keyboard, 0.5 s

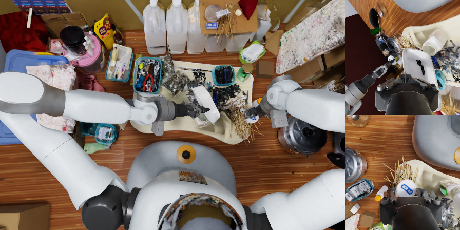R 350 960 225, 0 100 0, -99 0 -11, 56. L 144 885 238, 82 54 17, -54 64 56, 4. Camera 1128, 0 97 24, 100 0 0

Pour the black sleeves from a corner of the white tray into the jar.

R> x41 L> a14 f3 s8 i4 e3 l7 x4
